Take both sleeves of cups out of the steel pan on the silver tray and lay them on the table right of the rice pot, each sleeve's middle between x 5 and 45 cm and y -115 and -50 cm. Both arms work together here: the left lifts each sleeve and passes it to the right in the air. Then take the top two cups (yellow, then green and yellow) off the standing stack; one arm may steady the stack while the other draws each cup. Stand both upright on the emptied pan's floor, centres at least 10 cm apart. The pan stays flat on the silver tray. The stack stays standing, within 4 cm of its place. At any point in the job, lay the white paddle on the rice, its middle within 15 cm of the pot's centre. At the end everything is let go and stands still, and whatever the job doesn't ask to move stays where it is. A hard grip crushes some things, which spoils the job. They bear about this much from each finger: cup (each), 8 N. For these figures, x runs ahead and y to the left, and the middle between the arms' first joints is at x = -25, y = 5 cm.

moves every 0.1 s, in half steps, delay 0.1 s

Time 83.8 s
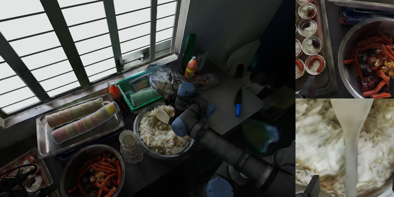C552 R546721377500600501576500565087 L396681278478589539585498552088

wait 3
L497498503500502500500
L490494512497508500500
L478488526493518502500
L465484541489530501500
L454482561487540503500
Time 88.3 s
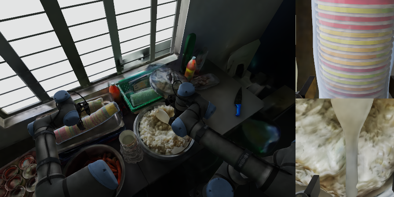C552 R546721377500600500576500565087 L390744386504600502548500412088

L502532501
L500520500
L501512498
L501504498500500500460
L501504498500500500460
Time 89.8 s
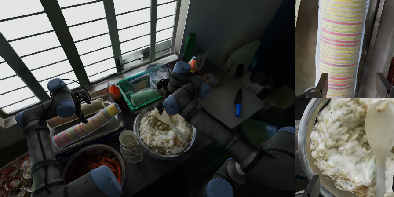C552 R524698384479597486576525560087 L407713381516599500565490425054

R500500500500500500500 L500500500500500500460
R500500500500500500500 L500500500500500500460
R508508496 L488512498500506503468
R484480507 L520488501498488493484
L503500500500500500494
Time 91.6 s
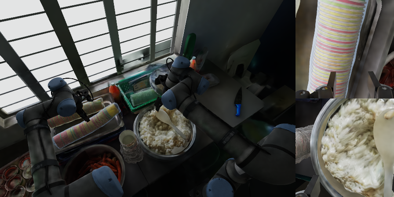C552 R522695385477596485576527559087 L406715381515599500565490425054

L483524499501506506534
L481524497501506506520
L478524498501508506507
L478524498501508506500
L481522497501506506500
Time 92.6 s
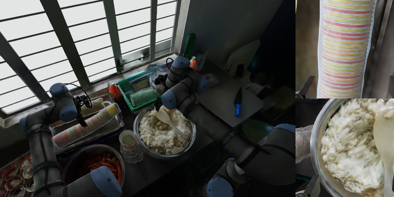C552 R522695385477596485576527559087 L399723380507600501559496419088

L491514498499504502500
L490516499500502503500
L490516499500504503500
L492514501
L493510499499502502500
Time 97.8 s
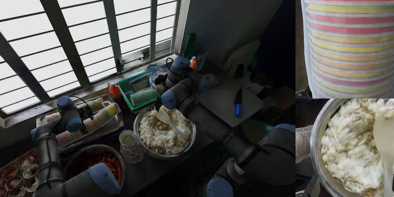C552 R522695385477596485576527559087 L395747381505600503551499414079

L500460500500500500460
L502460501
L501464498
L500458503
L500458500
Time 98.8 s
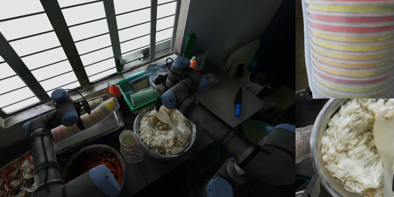C552 R522695385477596485576527559087 L395732381506600502551499414079

L511464499500494497490
L514462502500492497490
L514460502500494497490
L516462500500494497490
L516460500500494497490
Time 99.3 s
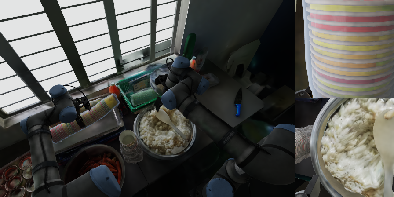C552 R522695385477596485576527559087 L397725381508600501555497417079

L516462500500494497490
L513468500
L517472498500492497490
L523472501499490494490
R498498499 L528470500499486492490
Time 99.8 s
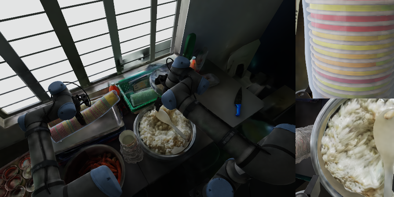C552 R522695385477596485576527559087 L401720381510599501560495420079

L528472500499488492490
R497498500 L528476500498488493490
L527472502499488494490
L520478501500492497490
R482480506496502505500 L537468500498482490490
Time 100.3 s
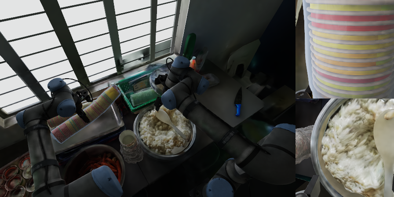C552 R521695385477596485576527559087 L407715381516599501567490426079

R465460510492502509500 L557448501494472485490
R452446514491504514500 L577432502494462479490
R452448514491502514500 L577434502494462479490
R453450516490504512500 L574440502494464479490
R453450516490502512500 L574434502494462479490
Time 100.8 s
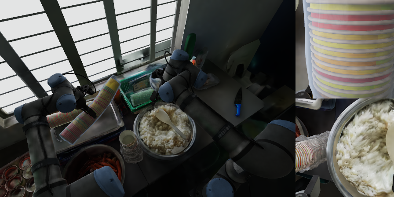C552 R512685388469593480574537556087 L421704382529596502581476446079

R454452514491504511500 L572436501494464479490
R454452514493504512500 L572436501494462479490
R454452514491504511500 L572436501494464479490
R454452514491502511500 L572436501494462479490
R454450514491502511500 L572436501494462479490
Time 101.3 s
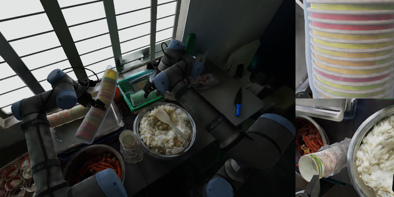C552 R502674391460588474572547551087 L437691382543590507587460473079

R456452515491504511500 L572438501494462479490
R456450515490504512500 L572438501494462479490
R454452514490504512500 L572438501495462478490
R453450516491502514500 L574436502495462478490
R453450516493504512500 L575436500494464479490
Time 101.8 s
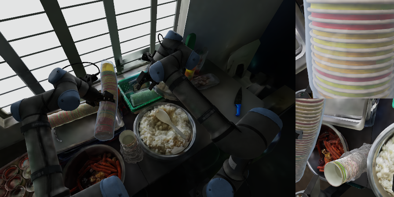C552 R492663394451582469568557545087 L453679383554582518583445501079

R453448516493504512500 L577434502494464479490
R452448514490504512500 L577434502494462479490
R449446514490502512500 L580432501494462479490
R447446516490502512500 L581432500494462479490
R456452515491504511500 L571438499495468481490
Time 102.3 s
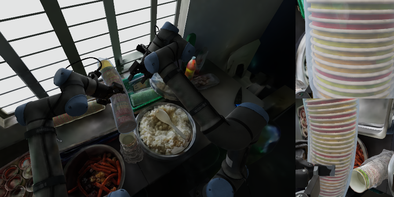C552 R481650398443575466563567539087 L470665384560574530569433527079

R461460512491502511500 L561446499497472485490
R478476508495502506500 L534466500499484492490
R489490504 L517484498500494497490
L501494498
L501496498
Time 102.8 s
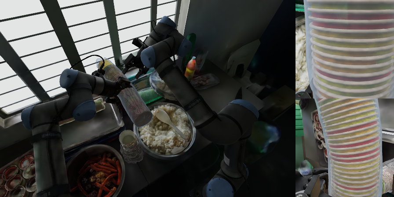C552 R476645400439571464561571536087 L477658384561571536561429536079

hold
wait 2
R485516493
R455554476
R429590457500498500500
R436584455
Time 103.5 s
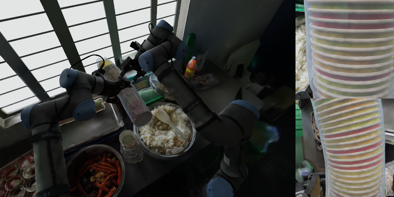C552 R469653396439571464561571536087 L477658384561571536561429536079

R465546473
R491512492
hold
hold
hold
R500500500500500500460
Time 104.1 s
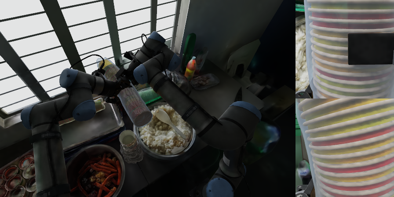C552 R465659393440571463560571537087 L477658384561571536561429536079

R500500500500500500460
R500500500500500500460
R500500500500500500460
R500500500500500500460
R500500500500500500460
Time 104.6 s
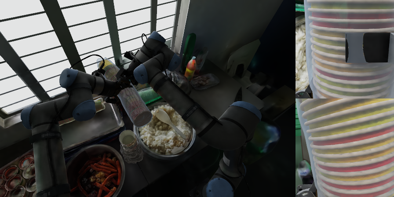C552 R465659393439571463560571537079 L477658384561571536561429536079

L500498500500500500514
L500498500500500500509
L492490494500500500509
L483482489500500500505
L457454474
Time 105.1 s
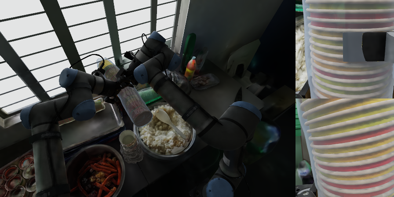C552 R465659393439571463560571537079 L476657383561571536561429536087

L439432464
L425416456
L428418455
L452448470
L478482489
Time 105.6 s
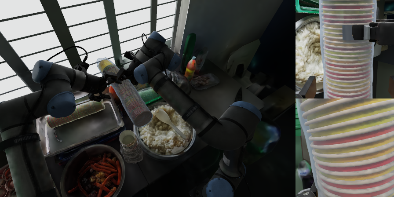C552 R465659393439571463560571537079 L462640375561570537561429536087

L497506500
L499506502
L497506500
L497506500
L497504500
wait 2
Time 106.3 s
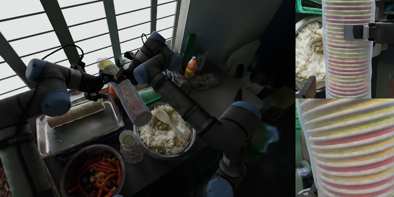C552 R465659393439571463560571537079 L462640375561571536561429536087

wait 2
R519512518503502497490
R571540565507514488490
R653582628513528475490
R744616676518542463490
R686580624513530475490
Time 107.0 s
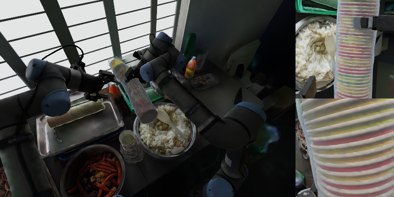C552 R487671411445580476574560531079 L462640375561571536561429536087

R735590621514534468490
R801602614515540460490
R776592600512536463490
R791584564508536462490
R824586534505538457490
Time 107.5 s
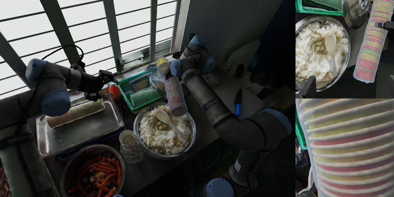C552 R540691433463593495592537515078 L462640375561571536561429536087

R796578526504534461490
R766560491501528464490
R748552468497526466490
R726548467497526469490
R657530465497518479490
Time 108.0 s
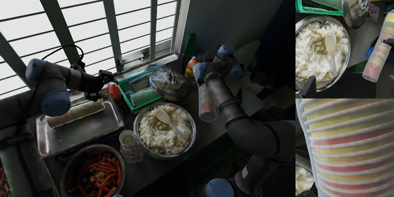C552 R609709432494600500599506489078 L462640375561571536561429536087

R596516473499510486490
R585512477499508489490
R521498494
R503496500
hold
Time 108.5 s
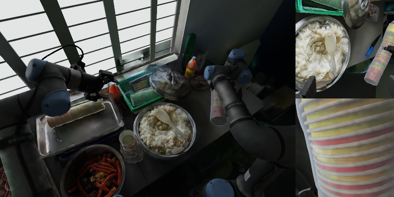C552 R621711429500600500599500484078 L462640375561571536561429536087

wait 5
R501518506
R502568517
R500636528497500500490
R500698528
R500730516
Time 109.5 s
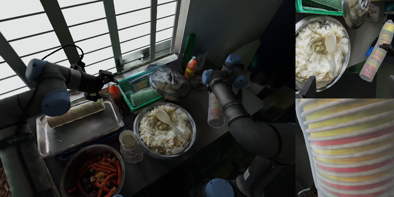C552 R621730433500600500599500484079 L462640375561571536561429536087

R499738494497500500490
R500716479
R499676470496500502490
R498614475
R499554486
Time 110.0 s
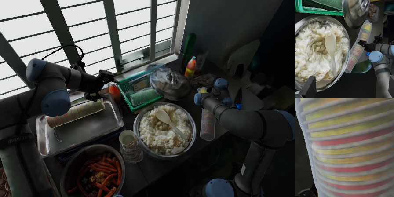C552 R621774429499600498599500484079 L462640375561571536561429536087

R499514494
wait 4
R500504500
R500506500
R500506500
R499504502
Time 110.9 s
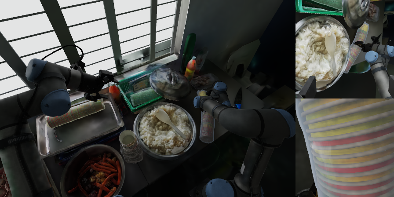C552 R621776429499600498599500484079 L462640375561571536561429536087

R499504502
R500504500
R500504500
R500506500
R499506502
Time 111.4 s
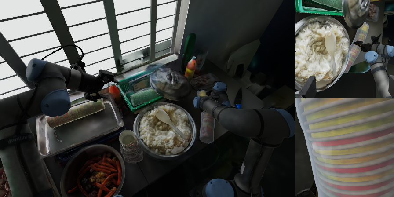C552 R621776429499600498599500484079 L462640375561571536561429536087

R500506500
R500506500
R500504500
R500506500
R500500500
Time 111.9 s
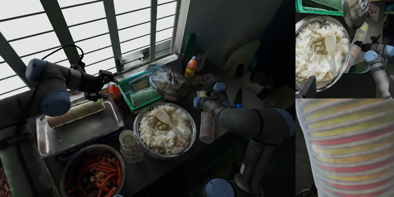C552 R621777429499600498599500484079 L462640375561571536561429536087

hold
R500498497
hold
R500498500500500500514
R500498500500500500510
R500484500500500500510
R500470500500500500507
R500428503
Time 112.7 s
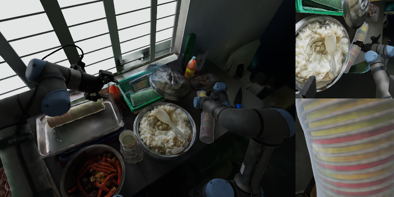C552 R621775429499600497599500484088 L462640375561571536561429536087

R501400506
R489378504
R477382499
R448388493
R432392490
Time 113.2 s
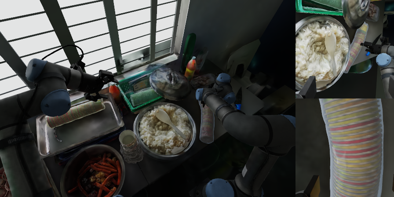C552 R618751428499600497599500484088 L462640375561571536561429536087

R418410486
R418422486
R447456492
R476478498
hold
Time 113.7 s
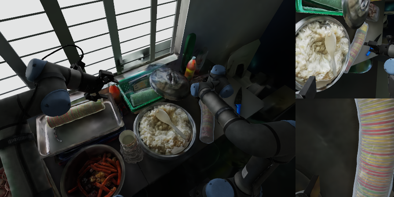C552 R604737426499600498599500484088 L462640375561571536561429536087

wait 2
L497506503
L487518513496494502500
L471538525493488505500
L453562541489482507500
L439582551488478508500
L426598561487470510500
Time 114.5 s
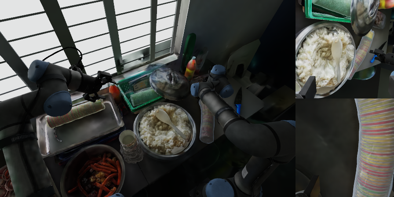C552 R604737426499600498599500484088 L455649381555575538559433545087

L414610566485464511500
L404622571485458511500
L396632572485454511500
L390638569488450511500
L385640566491446511500
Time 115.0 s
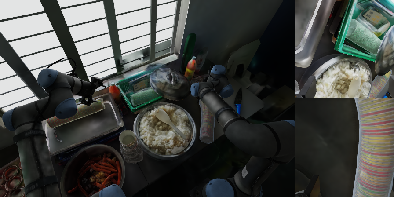C552 R604737426499600498599500484088 L433676396534583544546444569087

L383640561494442510500
L386638556497440510500
L388634547498438509500
L394626536502438507500
L400618526506440505500
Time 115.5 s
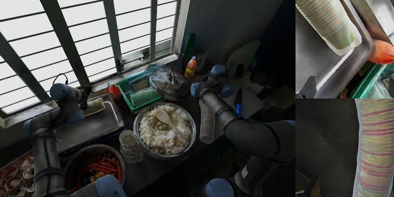C552 R604737426499600498599500484088 L408706408504586551513448585087

L408608517510442503500
L414596509512446502500
L425584502513448503500
L436572496513456503500
L448562493512462502500
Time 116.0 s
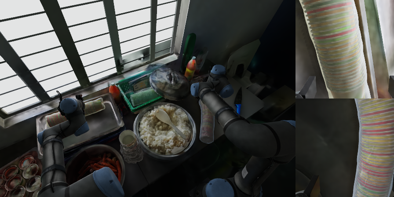C552 R604737426499600498599500484088 L389726410479580556480440578087

L460548492511470499500
L470536493508476499500
L481524495506486499500
L493514496502494501500
L498506499
